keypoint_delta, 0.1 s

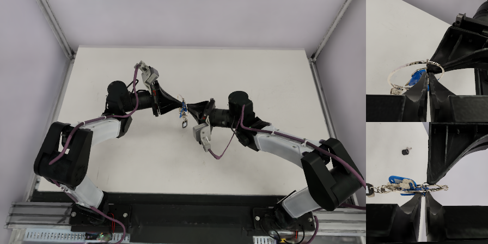R 18 757 488, -94 22 25, -12 -92 37, 2. L -18 745 502, 97 2 23, 22 -36 -91, 2. Camera 956, 0 87 50, 100 0 0

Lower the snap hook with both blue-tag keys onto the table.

R502500500499498502501506499 L501500499497501508499498499
